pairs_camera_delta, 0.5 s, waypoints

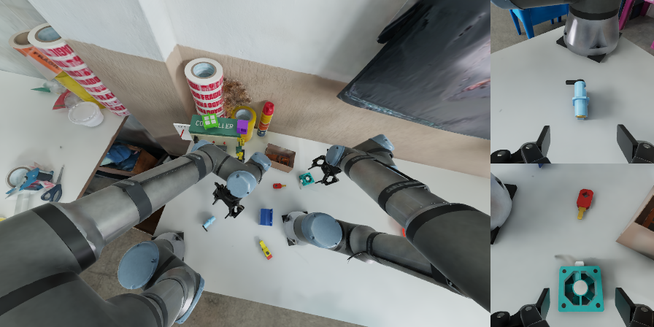R 354 65 766, -54 46 71, -31 -89 34, 76. L -112 208 648, -55 71 45, -70 -68 22, 77. Camera 762, 7 -38 -92

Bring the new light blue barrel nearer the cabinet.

R: position x=+0 y=+0 z=+0 grip=+1 | L: position x=-10 y=+12 z=+7 rotation rx=+0.0 ry=+0.1 rz=+0.5 grip=-31
